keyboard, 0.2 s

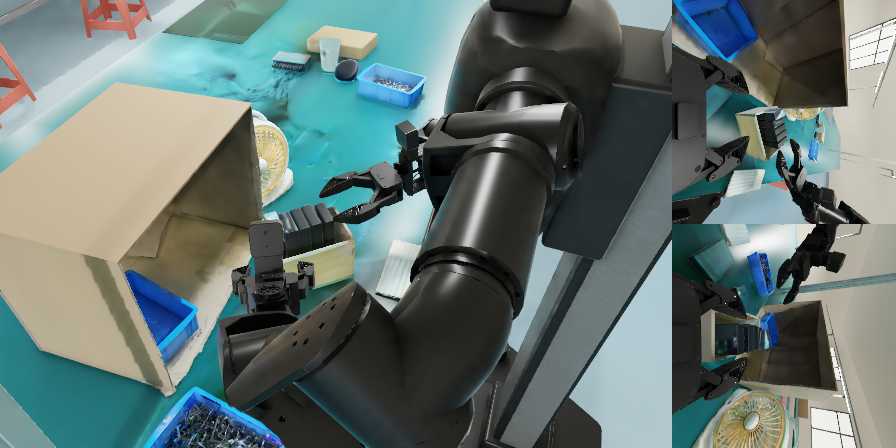R -16 712 800, -91 15 -39, -39 0 92, 74. L -107 681 608, -10 48 87, 99 0 12, 79. Camera 872, 0 69 73, 100 0 0

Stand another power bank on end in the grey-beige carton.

R> d7 r18 w3 L> d6 r1 s5 k5 e1
